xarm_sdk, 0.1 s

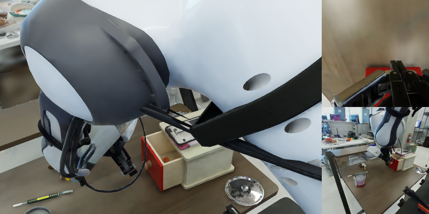R 592 4 64, -3 -37 -93, 100 -8 0, 6. Camera 23 259 732, 68 -41 -60, -51 -86 0
arm.set_servo_cartesian([592.5, 3.7, 64.1, -179.8, 21.5, 85.5])
arm.set_gripper_position(56)

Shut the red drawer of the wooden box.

arm.set_servo_cartesian([597.3, 2.4, 57.4, -179.7, 21.9, 85.6])
arm.set_gripper_position(55)
